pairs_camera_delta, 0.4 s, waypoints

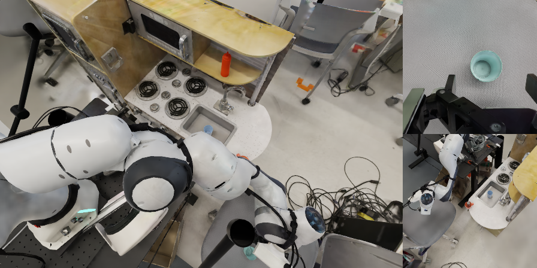R 218 457 749, -27 68 69, -80 -56 23, 86. Camera 888, 0 -38 -92

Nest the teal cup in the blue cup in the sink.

position x=-14 y=+33 z=+34 rotation rx=-0.3 ry=-0.2 rz=-0.4 grip=-15
